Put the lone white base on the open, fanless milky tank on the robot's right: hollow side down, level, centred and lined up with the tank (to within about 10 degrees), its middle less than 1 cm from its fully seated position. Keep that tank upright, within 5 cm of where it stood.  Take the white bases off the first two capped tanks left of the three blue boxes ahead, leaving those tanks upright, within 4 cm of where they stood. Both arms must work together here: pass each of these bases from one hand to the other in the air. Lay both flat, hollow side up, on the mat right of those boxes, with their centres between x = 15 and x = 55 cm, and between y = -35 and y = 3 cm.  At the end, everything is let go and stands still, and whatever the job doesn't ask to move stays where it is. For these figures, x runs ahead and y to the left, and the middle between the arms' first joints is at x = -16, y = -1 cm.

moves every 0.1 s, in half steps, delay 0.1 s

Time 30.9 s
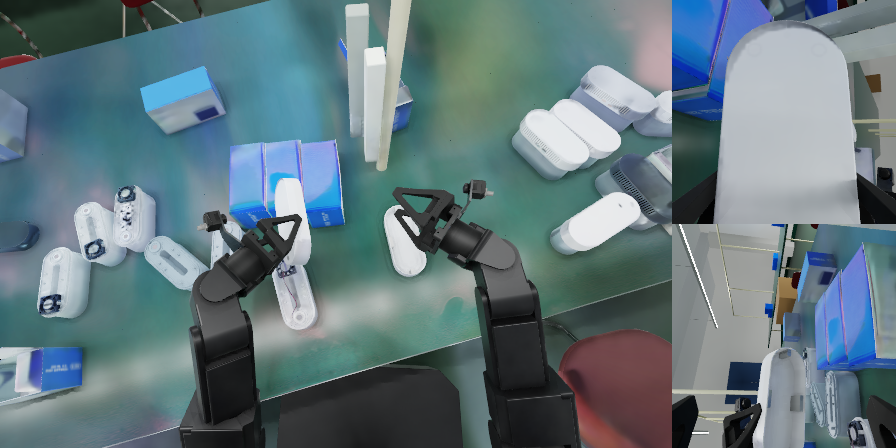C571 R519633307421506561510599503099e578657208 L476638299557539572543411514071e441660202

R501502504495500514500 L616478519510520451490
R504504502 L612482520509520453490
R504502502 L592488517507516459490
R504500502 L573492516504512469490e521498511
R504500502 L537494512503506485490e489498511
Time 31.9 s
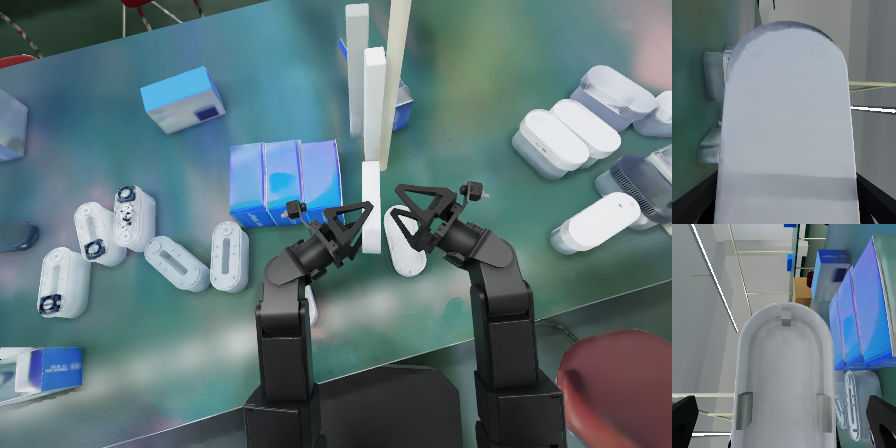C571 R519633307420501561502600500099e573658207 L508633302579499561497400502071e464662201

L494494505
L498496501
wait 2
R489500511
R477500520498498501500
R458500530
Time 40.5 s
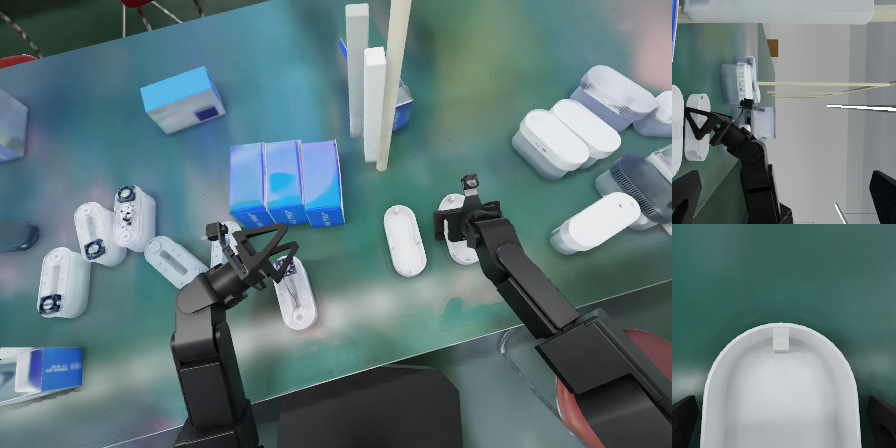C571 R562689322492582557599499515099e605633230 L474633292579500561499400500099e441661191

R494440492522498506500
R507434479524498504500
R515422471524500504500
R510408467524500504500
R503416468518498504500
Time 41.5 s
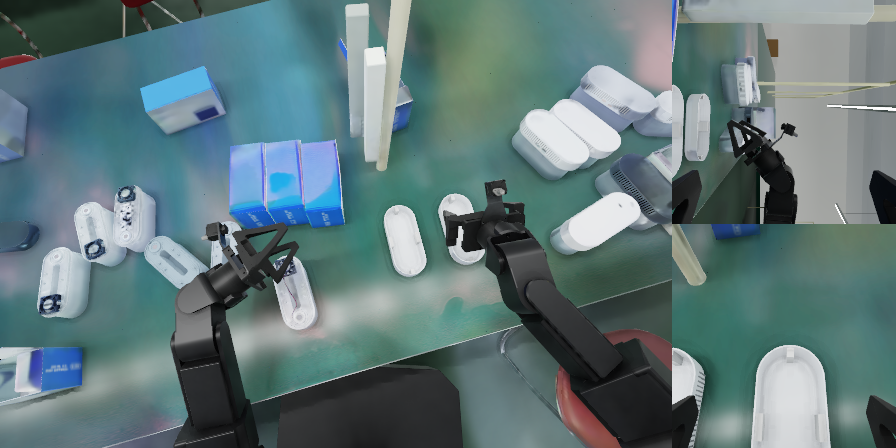C571 R561663315488565575599499517099e615633219 L474633292579500561499400500099e441661191

R506500498
hold
hold
hold
hold
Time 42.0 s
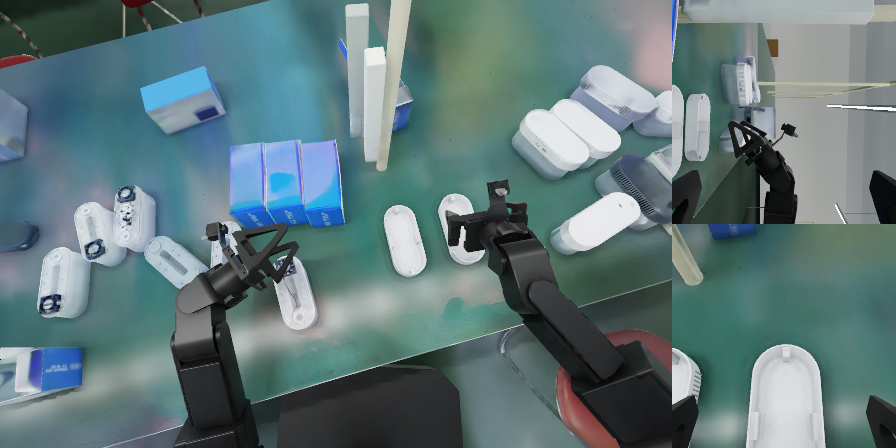C571 R562663314488564576599499516099e615633219 L474633292579500561499400500099e441661191

hold
hold
hold
hold
hold
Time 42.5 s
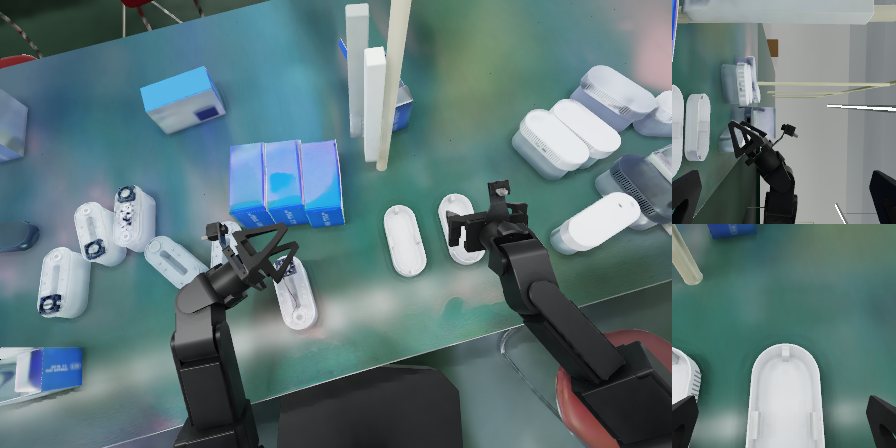C571 R562663314488565575599499516099e615633218 L474633292579500561499400500099e441661191

hold
hold
hold
hold
hold
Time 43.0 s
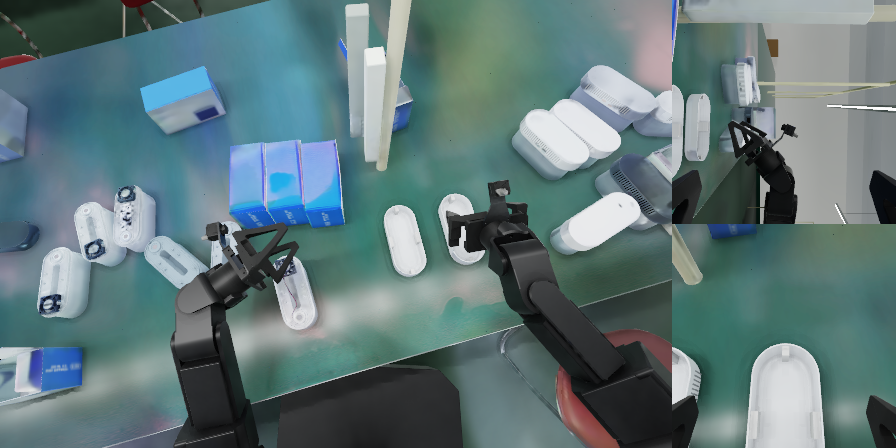C571 R562663314488565575599499516099e615633218 L474633292579500561499400500099e441661191

done
